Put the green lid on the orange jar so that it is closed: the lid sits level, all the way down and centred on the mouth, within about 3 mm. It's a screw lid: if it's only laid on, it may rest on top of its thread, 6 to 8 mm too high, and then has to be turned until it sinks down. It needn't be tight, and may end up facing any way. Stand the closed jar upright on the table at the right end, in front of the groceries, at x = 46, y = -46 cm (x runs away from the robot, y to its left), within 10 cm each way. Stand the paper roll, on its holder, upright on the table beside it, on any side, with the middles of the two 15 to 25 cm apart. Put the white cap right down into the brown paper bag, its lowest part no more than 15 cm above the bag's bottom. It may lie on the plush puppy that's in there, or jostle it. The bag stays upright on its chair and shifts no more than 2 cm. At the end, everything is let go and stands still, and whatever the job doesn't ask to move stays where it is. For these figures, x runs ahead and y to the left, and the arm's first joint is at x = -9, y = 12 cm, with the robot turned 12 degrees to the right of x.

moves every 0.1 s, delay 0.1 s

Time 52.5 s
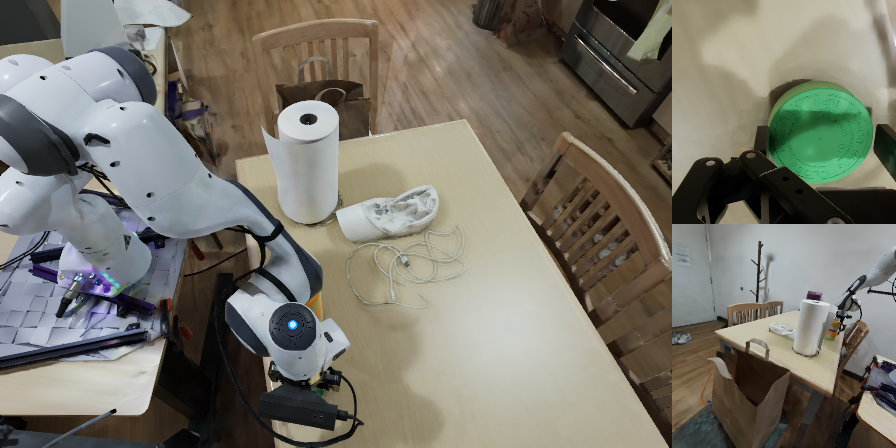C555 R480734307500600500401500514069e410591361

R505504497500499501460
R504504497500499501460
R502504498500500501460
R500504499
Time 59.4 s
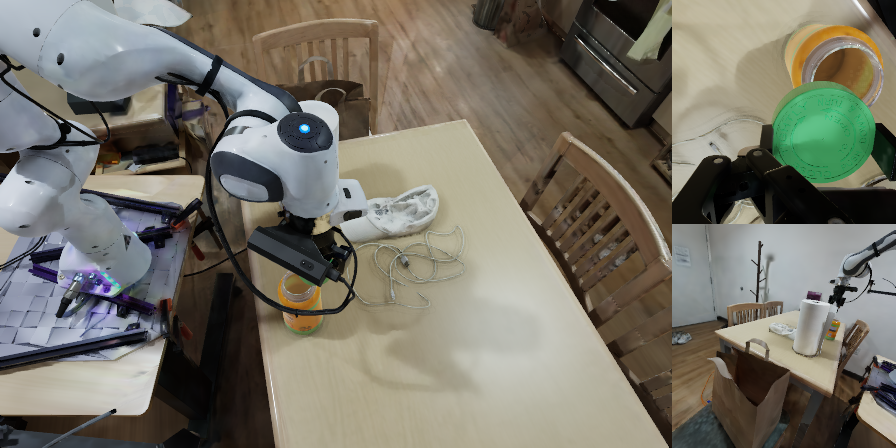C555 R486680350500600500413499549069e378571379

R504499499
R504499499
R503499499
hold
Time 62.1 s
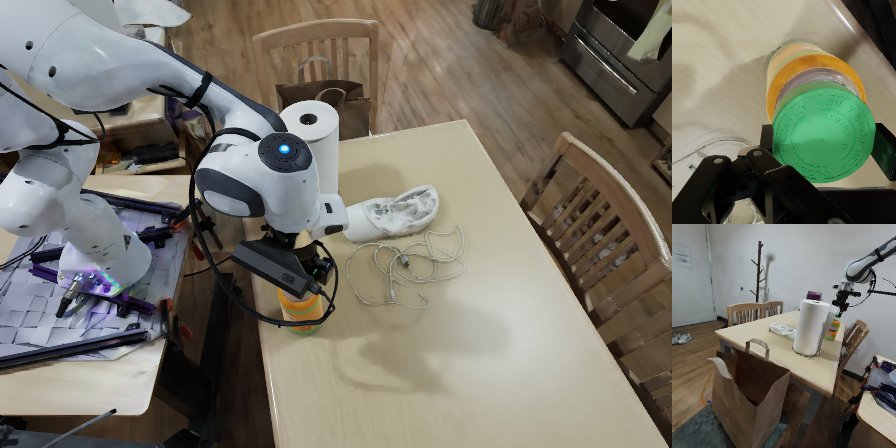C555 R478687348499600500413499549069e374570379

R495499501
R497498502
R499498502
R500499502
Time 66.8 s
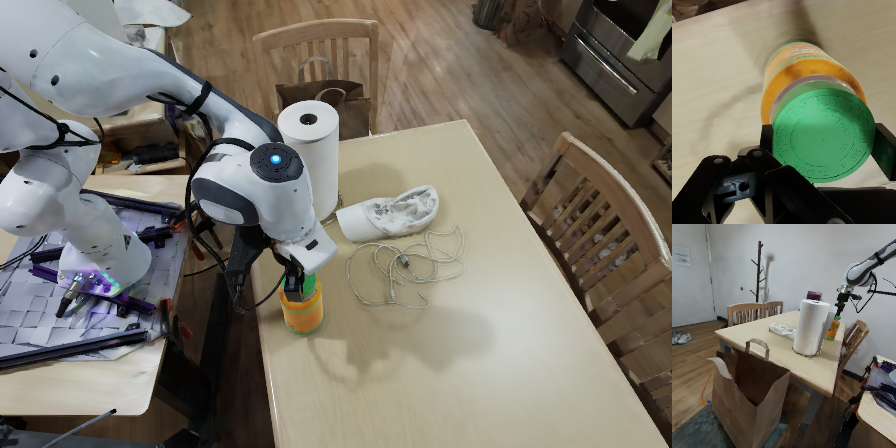C555 R477691347502600500509500600069e375570379

R498509500501571502490
R498509501501555502490
R498509501501557502490
R498509501500541502490
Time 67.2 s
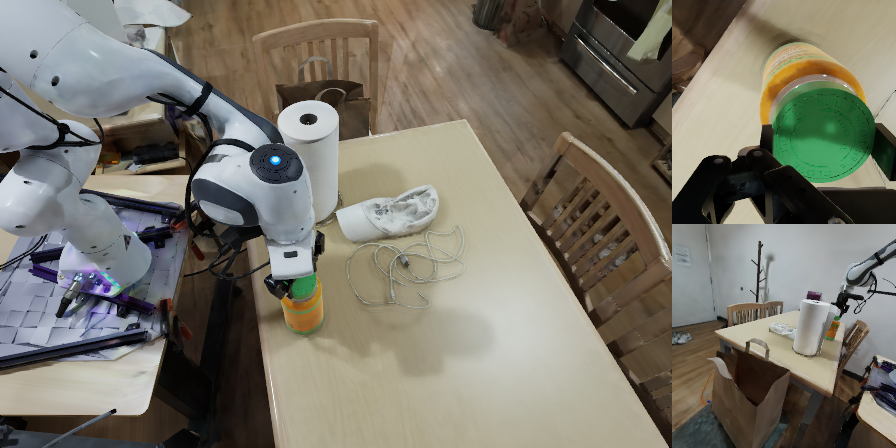C555 R478691347502600500565499576069e375571379

R497509501500526503490
R497508502500513503490
R496508502500507503490
R496508502500505503490
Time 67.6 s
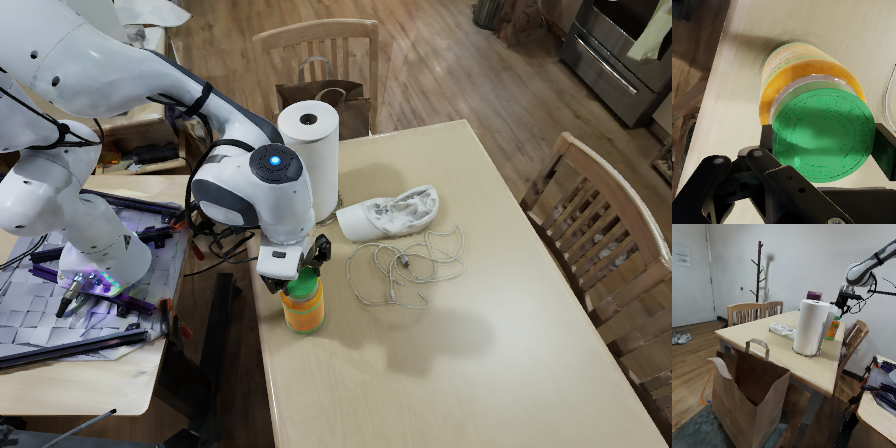C555 R478691347502600500582498557069e375571379

R496508502500504503490
R496508502500502503490
R496508502500501503490
R496508502500501503490
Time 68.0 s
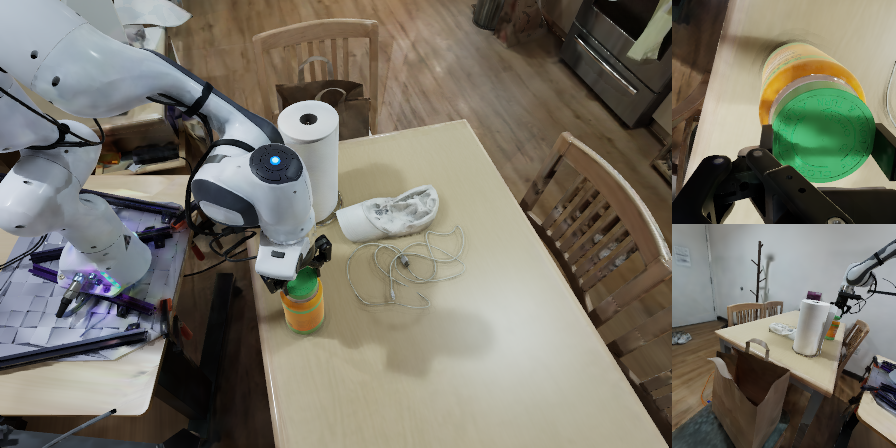C555 R478691347502600500583498555069e375571379

R496508502500501503490
R496508502500501503490
R496508502500501503490
R496508502500501503490
R497507501500505503490
R498505501500509503490
R497505501500518503490
R497505501500526503490
R497505501501531503490
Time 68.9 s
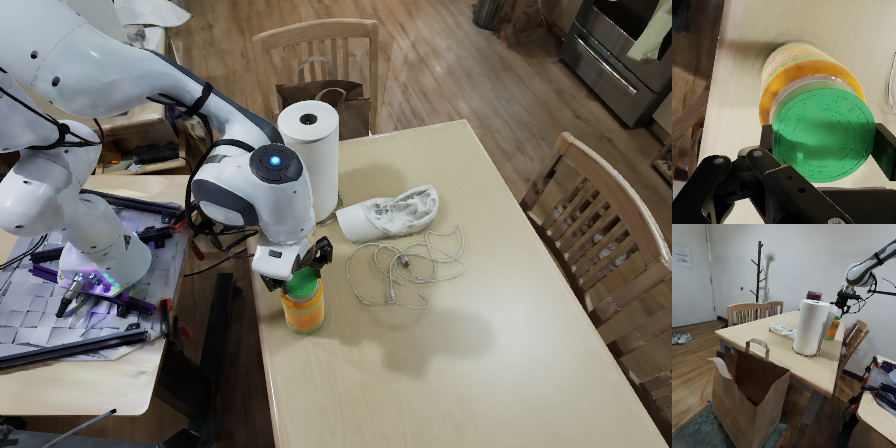C555 R478691347502600500591498542069e375571379

R497505501501534503490
R496505501501535503490
R496505502501535503490
R496505502501535503490
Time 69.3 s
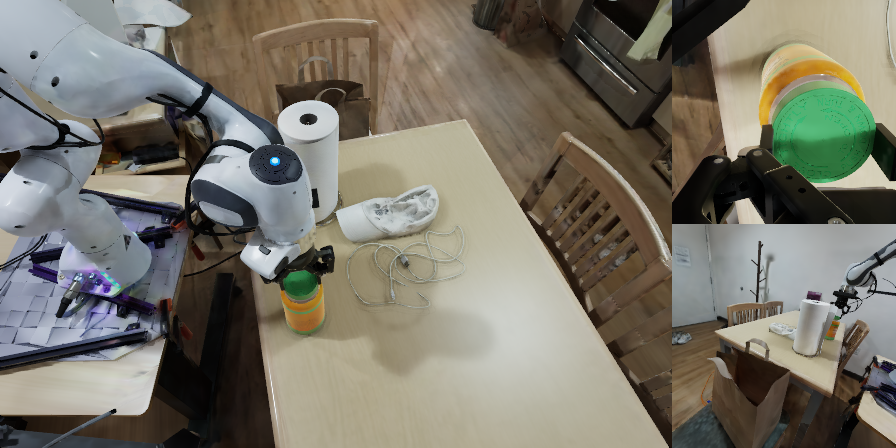C555 R478692347502600500599498513069e375571379

R497503502501535502490
R498499501500535501490
R497499501500535501490
R497499501500535501490
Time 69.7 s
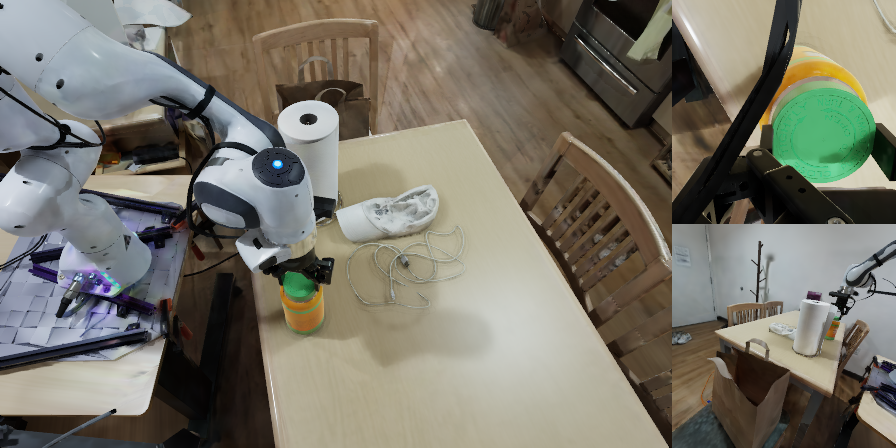C555 R477693347501600500597499478069e376571379

R497499501500535501490
R497499501500525501490
R497499502500515502490
R497499501500507502490
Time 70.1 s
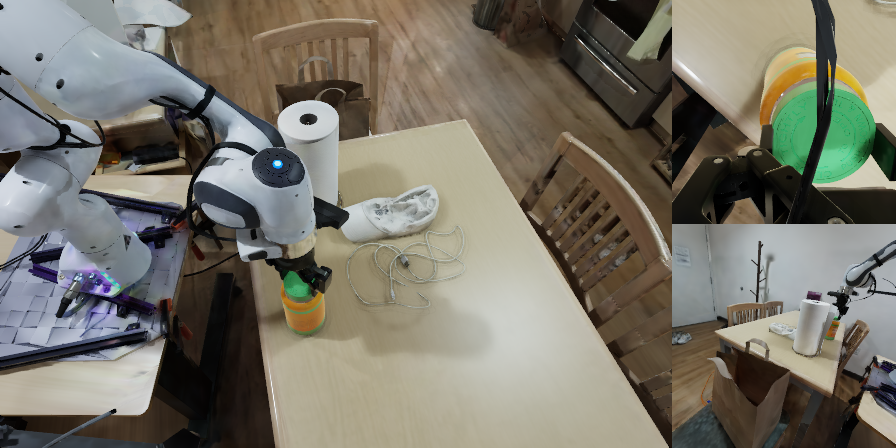C555 R477693347501600500586499449069e376571379

R497499501500504502490
R497499501
R497499501
R497499501
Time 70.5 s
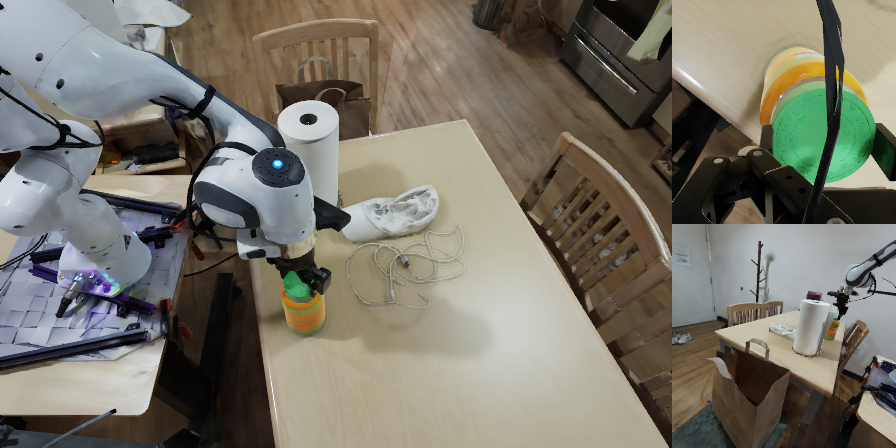C555 R477693347501600500584499445069e376571379

R497499501
R497499501
R497499501
R498499500
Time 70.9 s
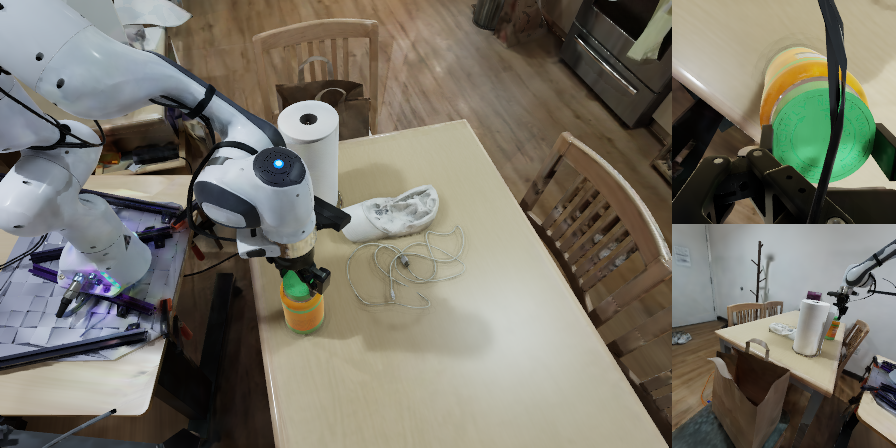C555 R477693347500600500583500445069e376571379

hold
hold
hold
hold
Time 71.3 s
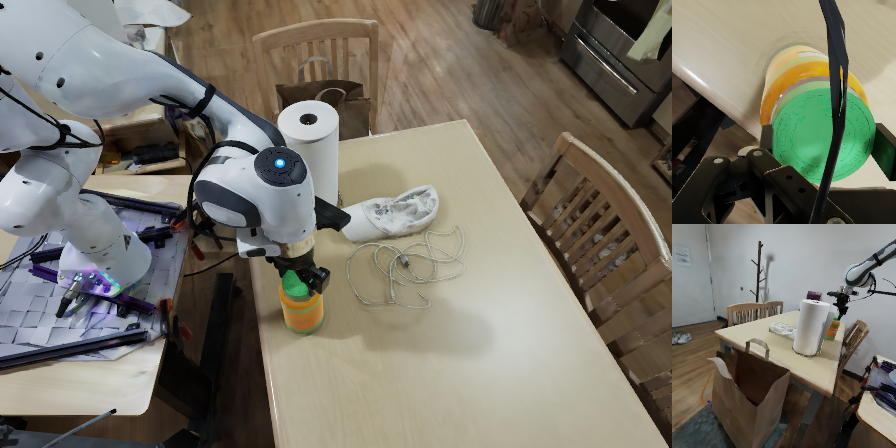C555 R476693347499600500583500445069e376571379

R500501500500503499490
R500504501500508499490
R500504501500522499490
R499504501500536499490
R499504501500545499490
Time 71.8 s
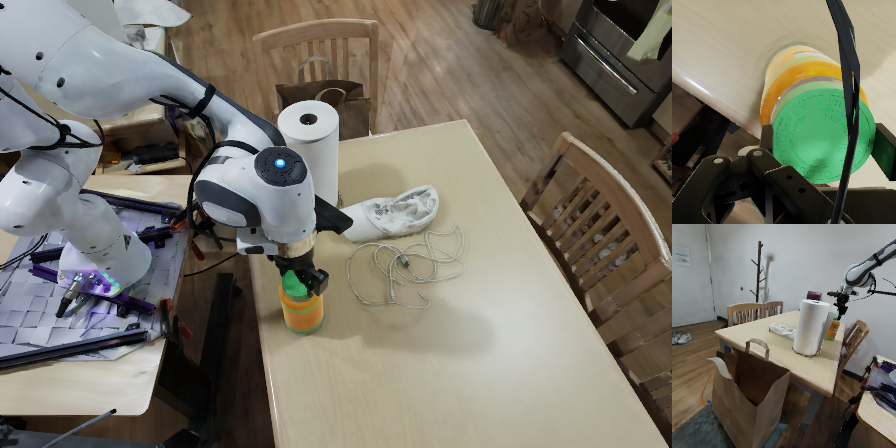C555 R476693347499600500575500434069e376571379

R499504501500549499490
R499504501500551499490
R498504501500551499490
R498504501500536499490
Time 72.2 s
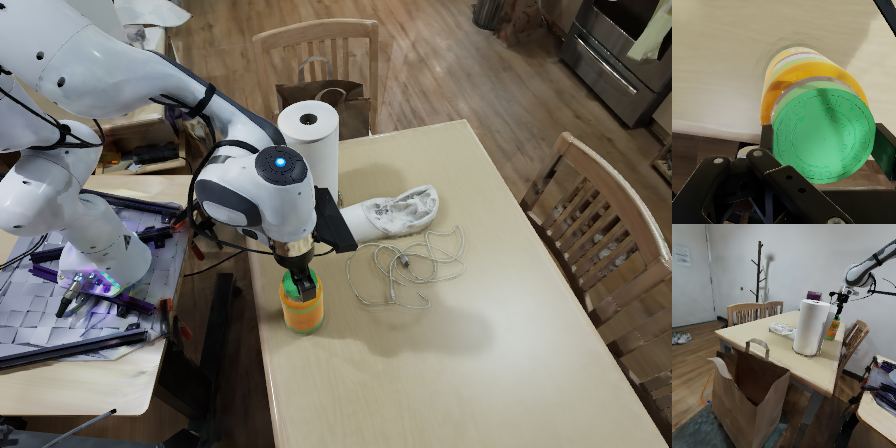C555 R476693348499600500534500406069e376571379

R498504500500521499490
R498503500500509499490
R498504500500504499490
R498504500
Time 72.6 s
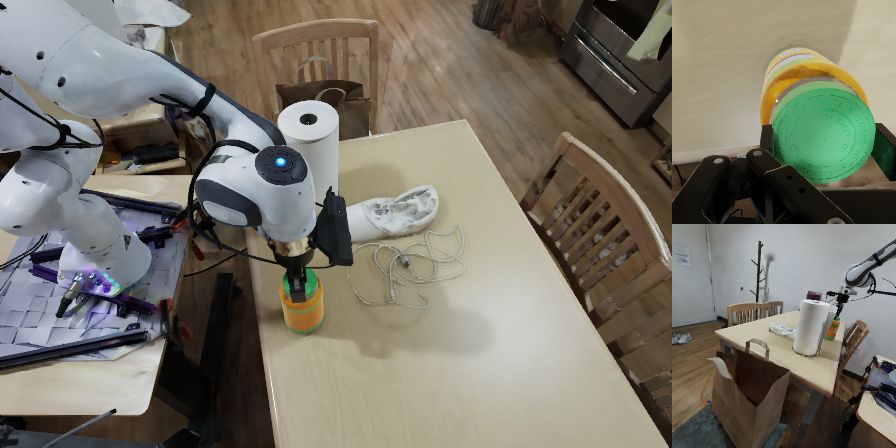C555 R476693348499600500511500401069e376571379

R498504500
R498503500
R499503501
R499503501
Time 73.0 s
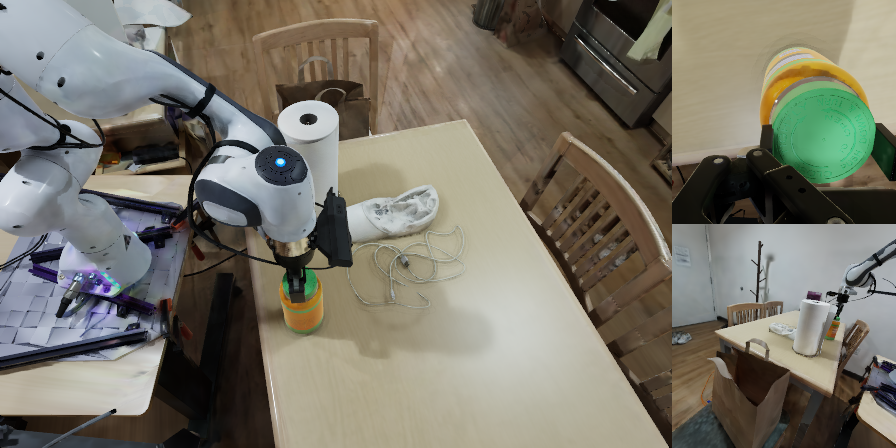C555 R476693348499600500510500401069e376571379

R499503501
R499503501
R499503501
R499503501
R499497500
R499491500
R499485500
R500479500
R500479500
R501480500
R502482500
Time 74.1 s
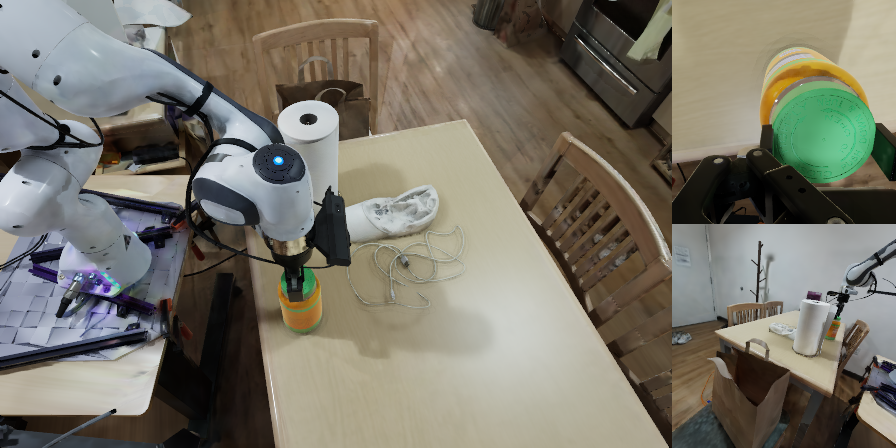C555 R475692348499600500510500401069e375571379

R502484499
R502485499
R503486499
R503490499
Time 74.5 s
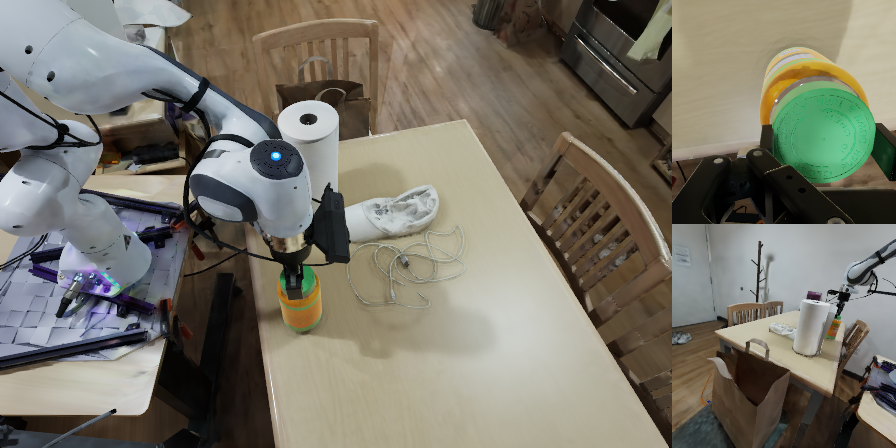C555 R475689348500600500510500401069e373570380

R503494499
R502499499
R502501499
R501502499
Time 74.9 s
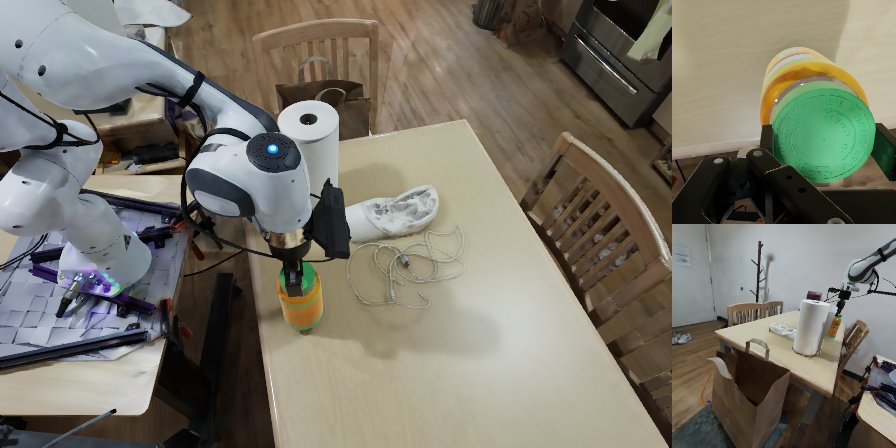C555 R476687348500600500510500401069e372570380

R502502499
R502502499
R502502499
R502502499
R501502499
R501502500
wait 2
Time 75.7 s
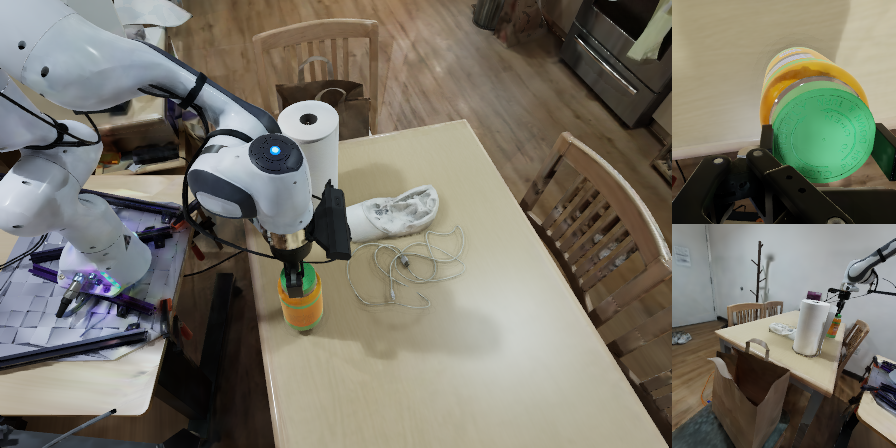C555 R476688348500600500510500401069e373570380

hold
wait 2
R504492493500492500490
R508485485500483500490
R512483477500476500490
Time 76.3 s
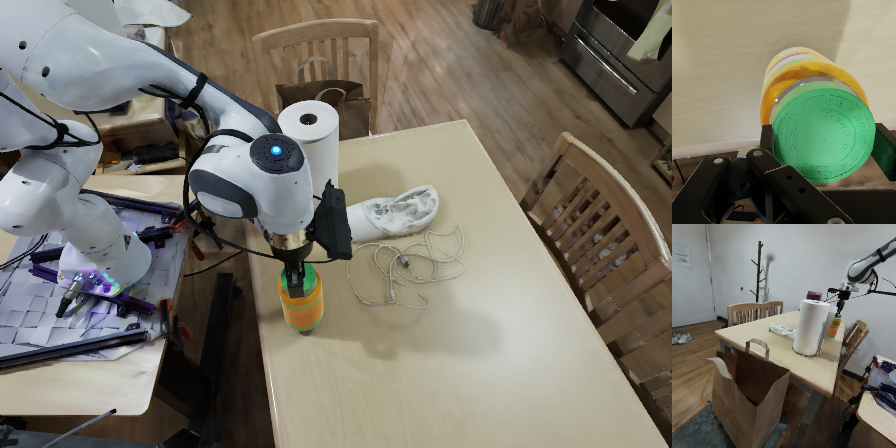C555 R477687347500600499513500401069e373570379

R514484471501472500490
R516490467501471501490
R517496466501470501490
R519500467501470501490
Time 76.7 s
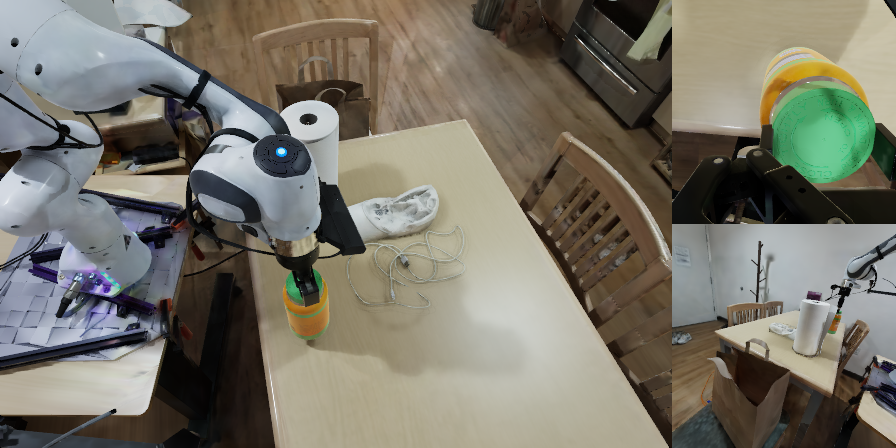C555 R480681339501600499538499408069e375571378

R520503468501470501490
R521503468502470501490
R521503468502470501490
R522502468503470500490
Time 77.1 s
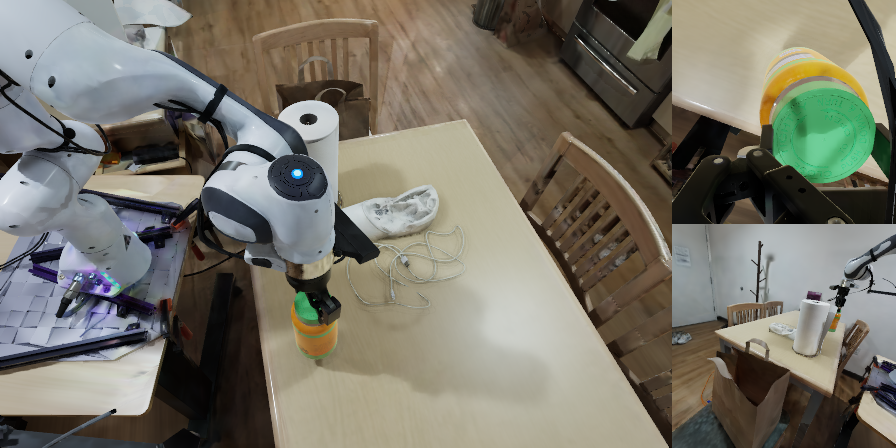C555 R486681328500600498567498425069e383573375

R522502468503470500490
R522502468503470500490
R522502468502470500490
R522502469502470500490
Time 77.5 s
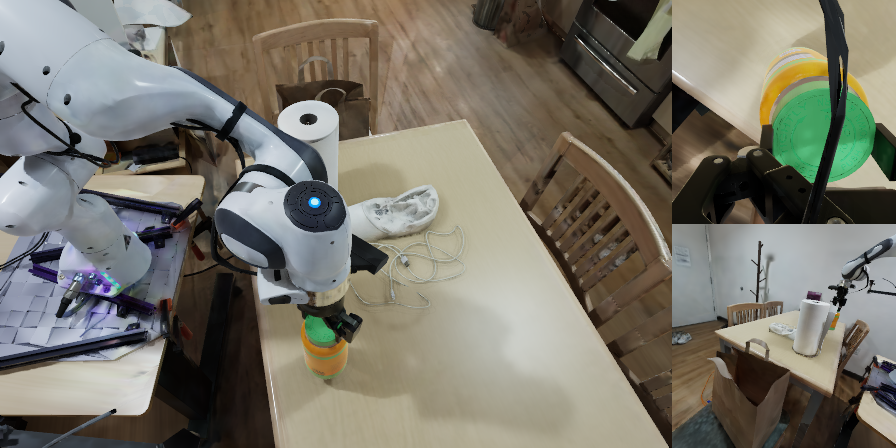C555 R491681319500600498583499445069e389576372

R522502469502470500490
R523502469503470501490
R523501469503470501490
R524502469503470500490
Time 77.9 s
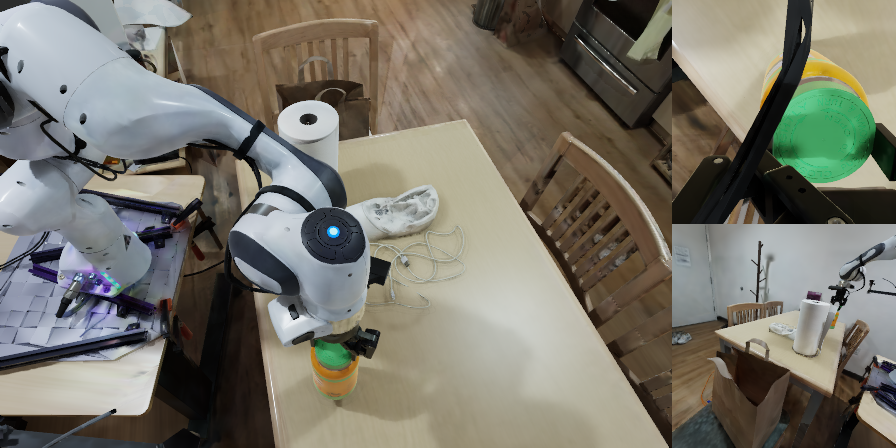C555 R495682309500600498596500471069e396580368

R525502469502470500490
R525502469502470500490
R525502470503470500490
R525502470503470500490
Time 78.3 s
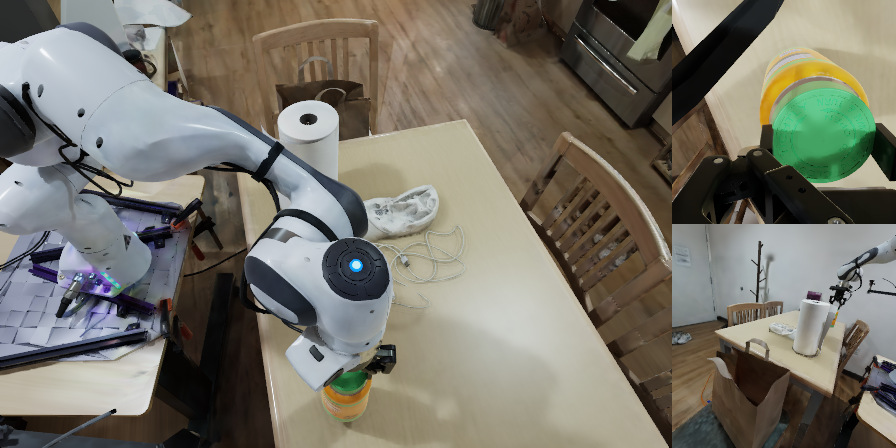C555 R501682299499600498600501500069e403585363

R525503470503469499490
R524507472503469499490
R523510474502469499490
R521515478502478499490
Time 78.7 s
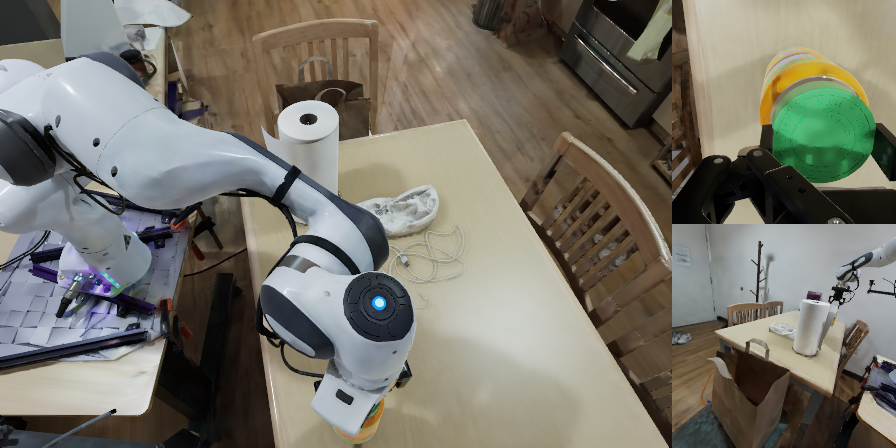C555 R506682290499600498596501529069e408592357

R519517481502486499490
R517516485502492499490
R514515490502495499490
R512513494502496499490
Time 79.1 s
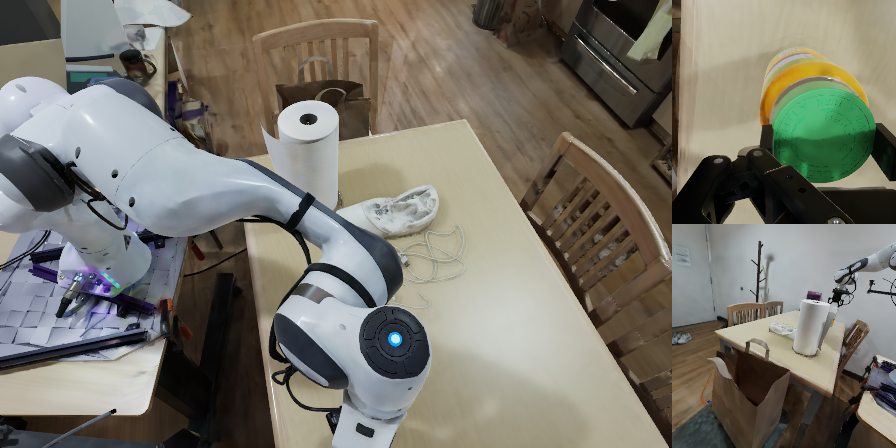C555 R509687283499600499591501541069e413598352

R510511498502497499490
R508509499502497499490
R507507501502497499490
R506507501502497499490
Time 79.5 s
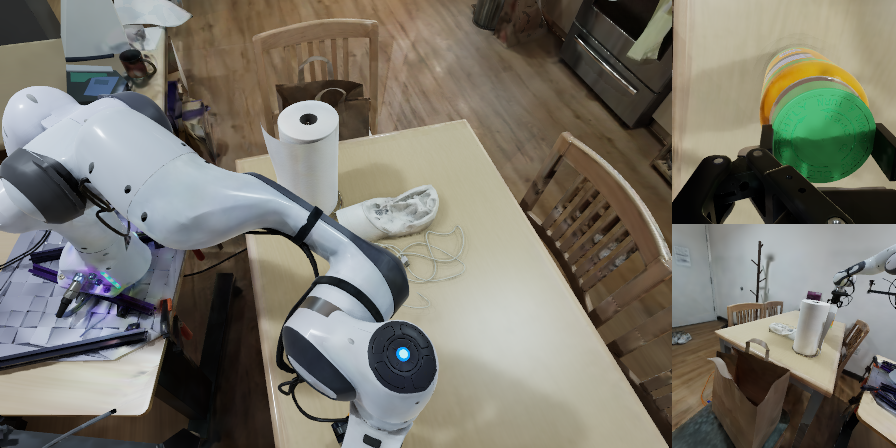C555 R511691281499600498591502542069e415602350

R505508502502498499490
R504508503502498498490
R504506503502498498490
R505504503502498498490
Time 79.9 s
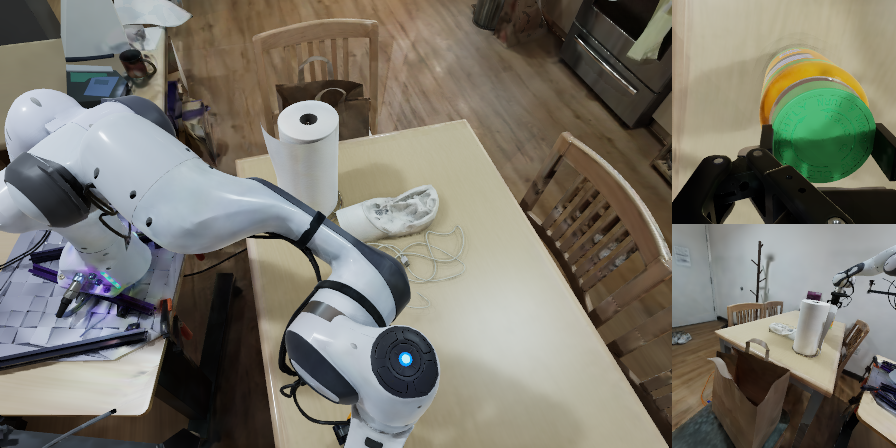C555 R511693281498600499591502542069e416603350

R505504503502497498490
R505504503502497498490
R505504503502497498490
R505504503501498498490
R504504502
R504503502
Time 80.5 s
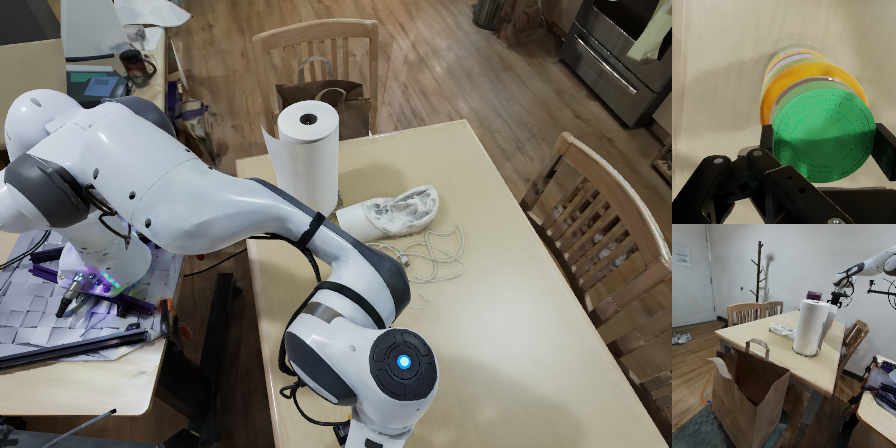C555 R511693281499600500590501543069e415603349

R503503501
R502503500
R501503500
R500503500
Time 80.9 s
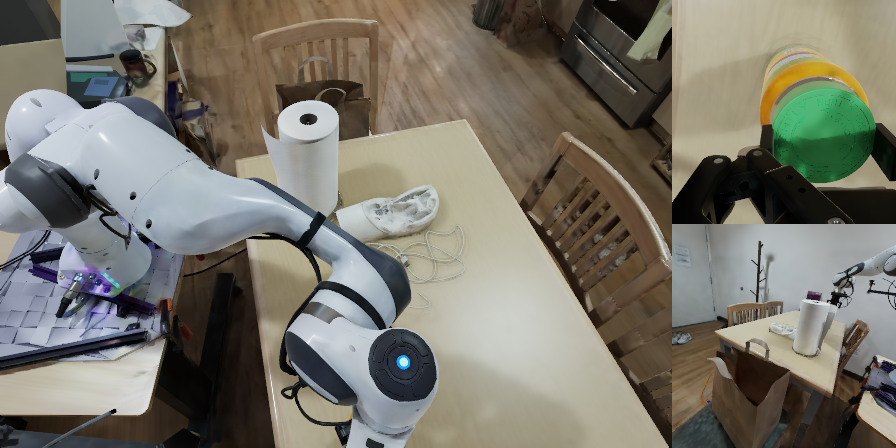C555 R512693282500600500590500543069e416603349

R499503500
R499503500
R499503500
R498503500
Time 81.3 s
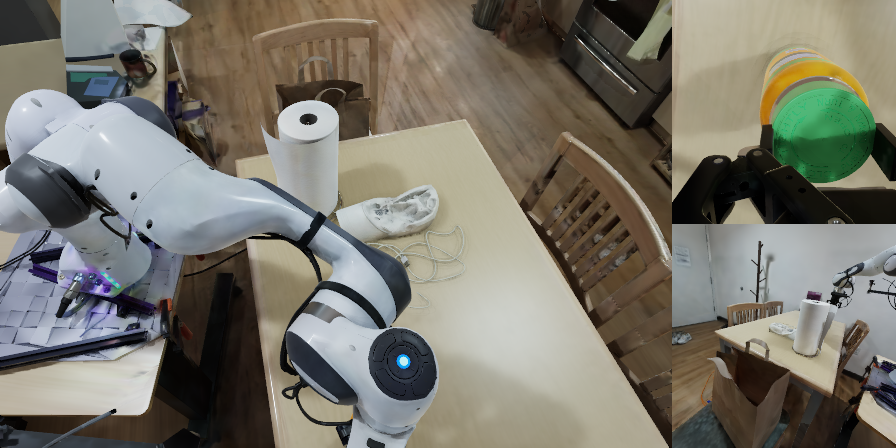C555 R513693282501600500590499543069e416603350

R498503500
R498503500
R498503500
R498502500500500501517
R498503500500500501517
R498502500500500501517
R498501500500500501511
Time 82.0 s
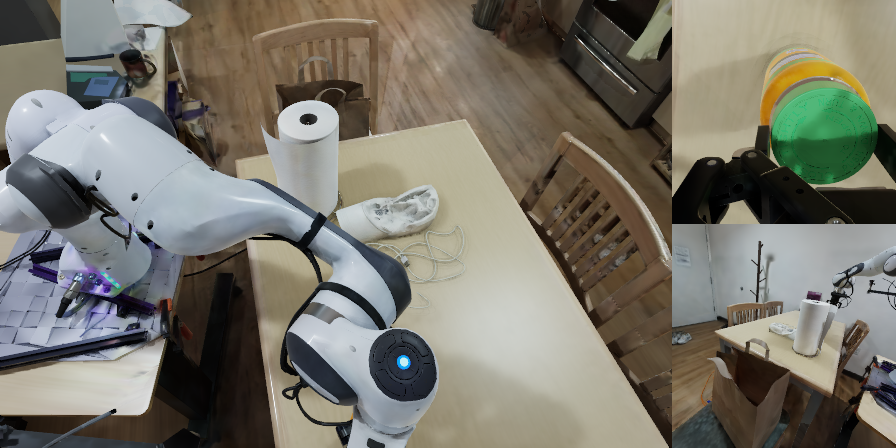C555 R513694282500600500590500543078e416603349

R499494499
R499489499
R499488499
R499489500
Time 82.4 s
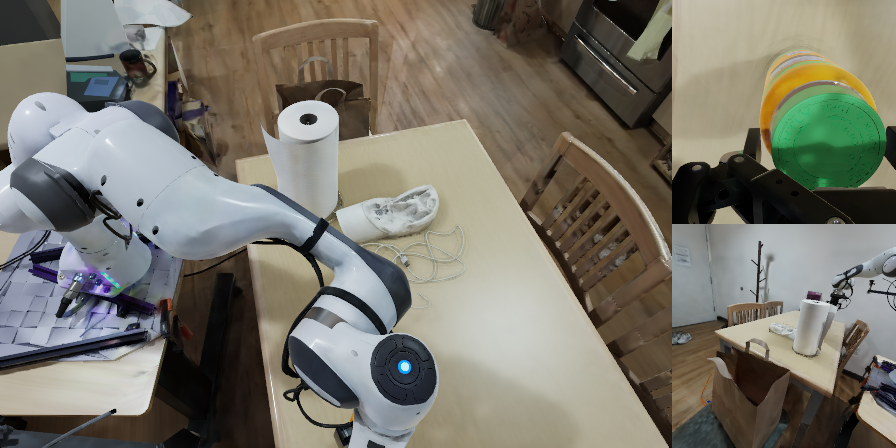C555 R513696282500600500590500543085e416604349

R498492500
R497496501
R497499502
R497501502
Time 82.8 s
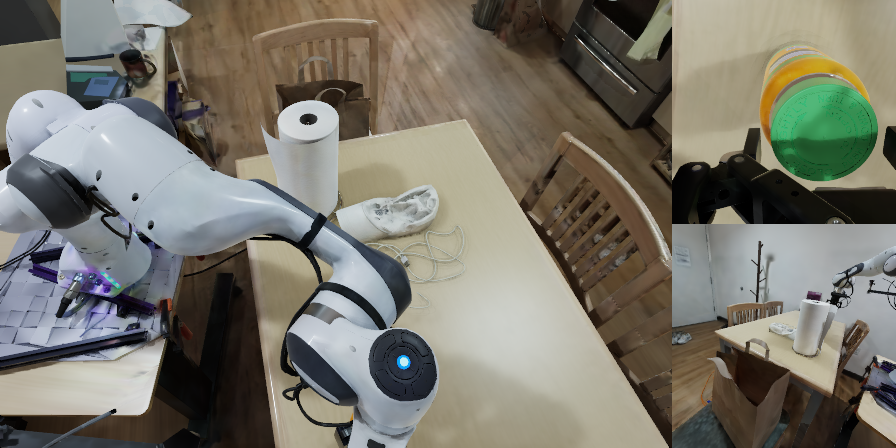C555 R513693281501600500590500543085e416603350

R497480504
R497458506
R496455519500496500500
R494460531500493499500
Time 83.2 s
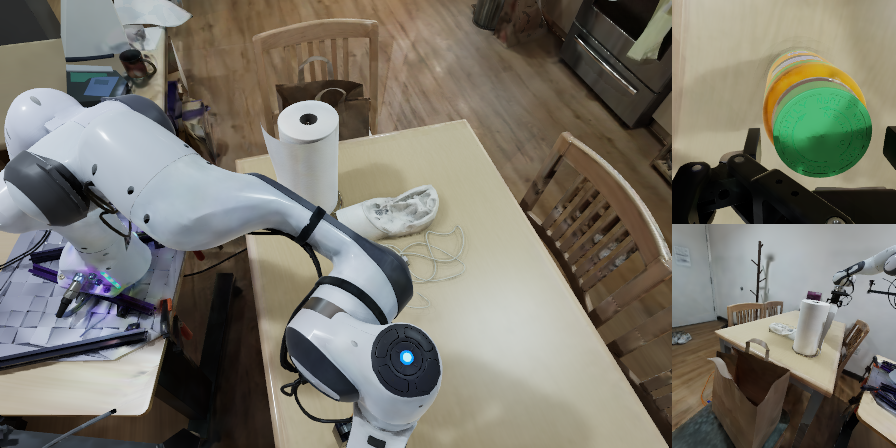C555 R512688283500600501590500544085e415602351

R491473540500491500500
R486485547500490501500
R483492550500489501500
R482493550499489501500
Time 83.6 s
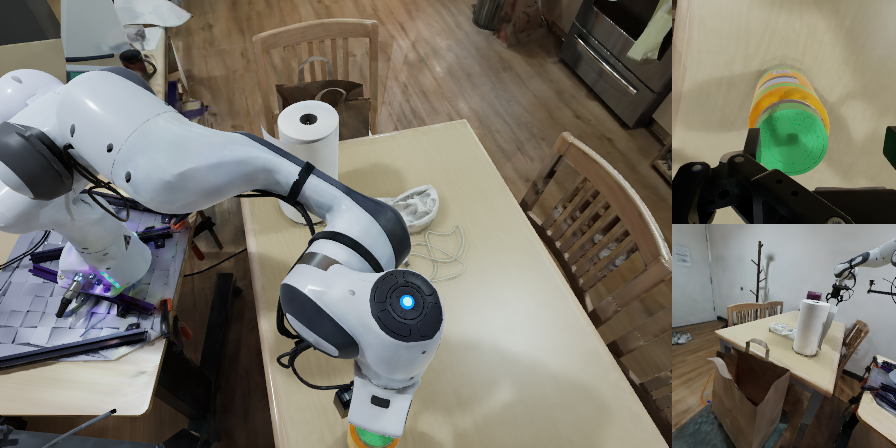C555 R512678293500600501586500551085e411594356

R482492549499489499500
R483491548498489499500
R484491547498488498500
R484491547498488498494
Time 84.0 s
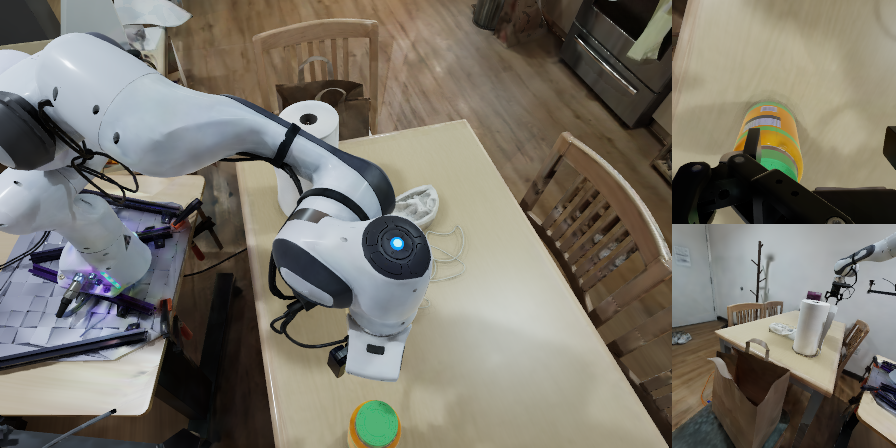C555 R509675308498600502580500560085e405587363

R485491547498488498494
R485491546498489498500
R486491545498489498500
R486491545498489497500
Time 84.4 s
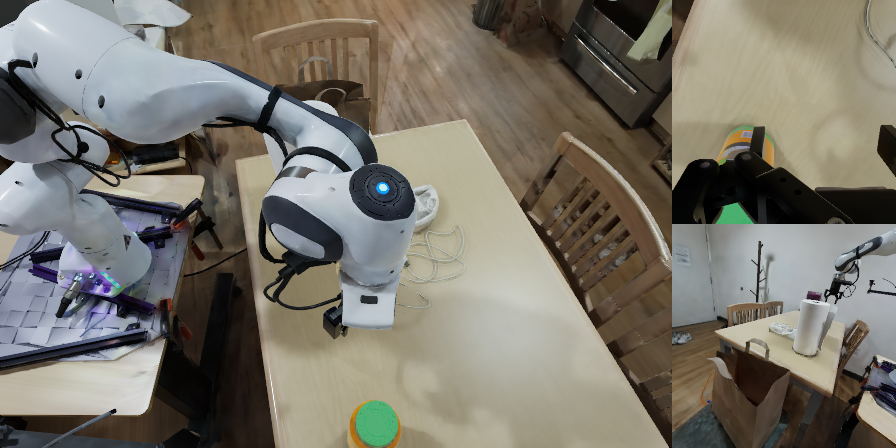C555 R505671323498600502573500568079e399581368

R487491544497489497500
R487491544497489497500
R488491544497489497500
R488491544498488497500
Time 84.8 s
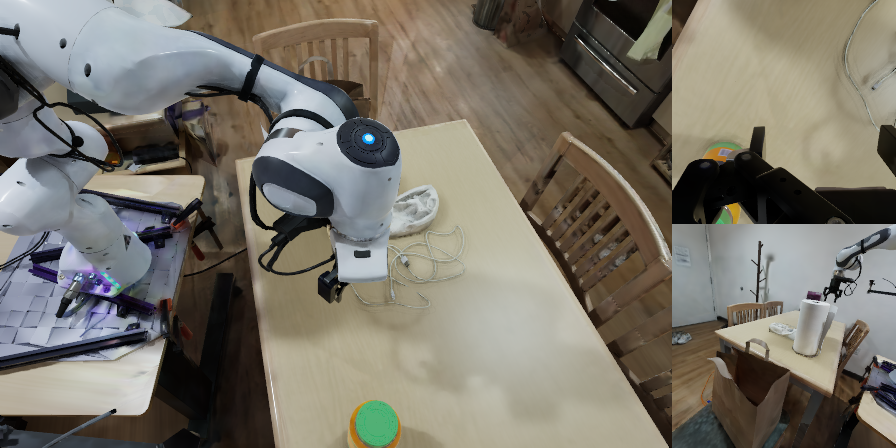C555 R502668337498600502566500575079e392577373

R489491543498488497500
R489491543498489497500
R489490543498489497500
R489490543498489497495
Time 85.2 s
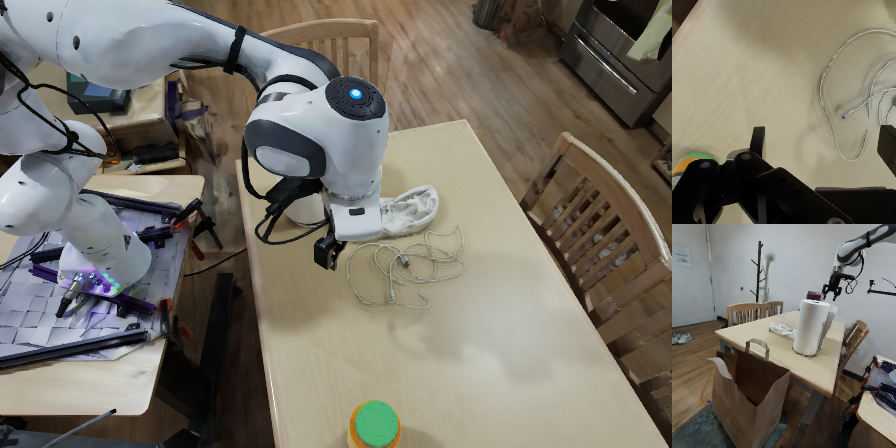C555 R499664353498600502556499583079e385573378

R489490543498489498495
R489490544498489498500
R488490544498489498500
R487490544498489499500
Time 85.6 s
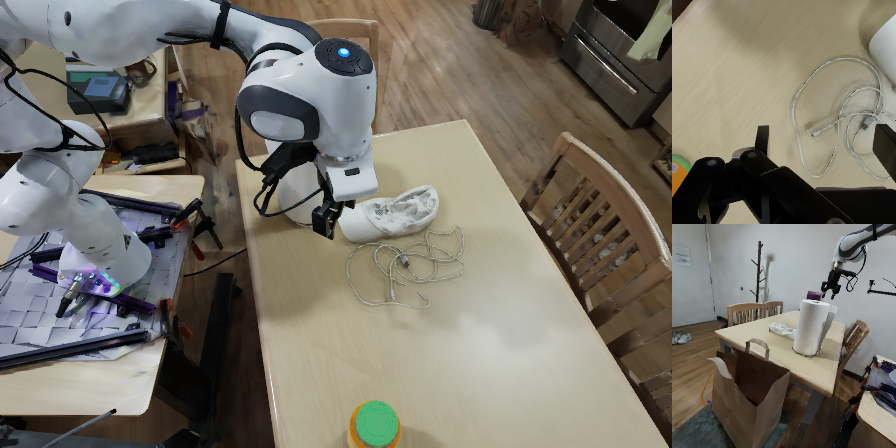C555 R497661365499600502548499588074e381572381

R486489544498489499500
R487489543498489499500
R488489543499489499500
R488490543499489499500
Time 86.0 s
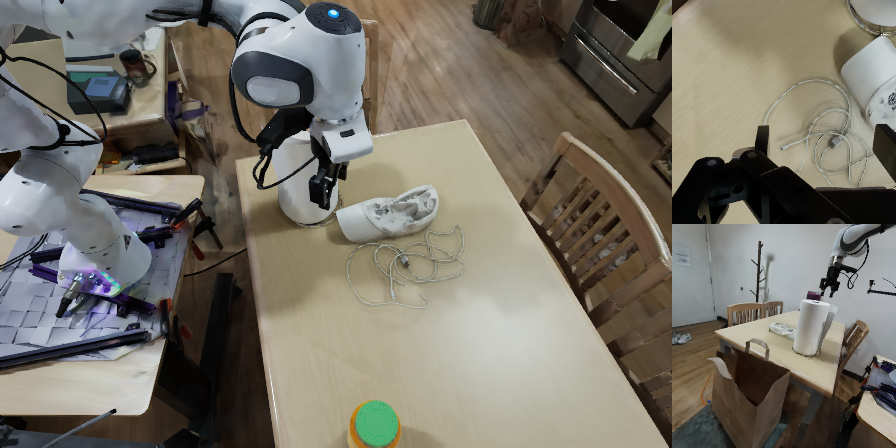C555 R494658379499600501538500593074e376571384

R488491544499489499500
R488492545500489499500
R488493546500489499500
R489494546500489499495
